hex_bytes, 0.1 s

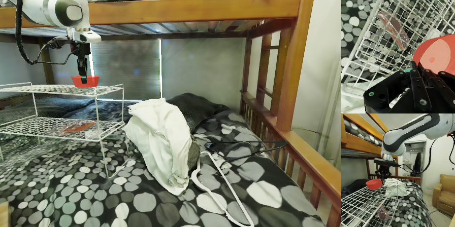R -378 114 862, -11 98 19, -29 -21 94, 5. Camera 501, 0 30 95, 100 1 0

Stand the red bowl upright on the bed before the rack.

8377CC76F800800800FF9
